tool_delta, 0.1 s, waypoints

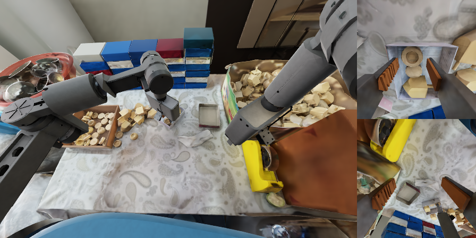R 163 341 137, -1 100 -1, -85 -1 -53, 68. L -81 493 291, 0 100 0, -79 0 61, 40. Base. Head 7 60. Camera 541, -5 87 50, 100 5 0

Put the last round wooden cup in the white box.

R500501501499500499500 L592534489492489389505 B500500499 E499499
